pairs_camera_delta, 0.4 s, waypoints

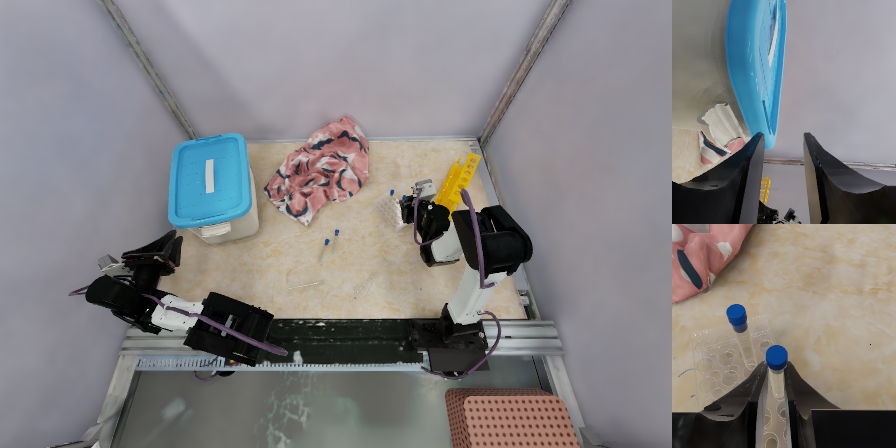R 226 -75 935, -26 -74 62, 96 -24 12, 11. L -425 37 733, -4 -84 55, -3 -54 -84, 28. Camera 859, -3 -48 -87

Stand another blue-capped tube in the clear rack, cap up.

R: position x=+0 y=-1 z=+0 rotation rx=+0.2 ry=-0.1 rz=-0.1 grip=+14 | L: position x=+0 y=+0 z=+0 grip=+1
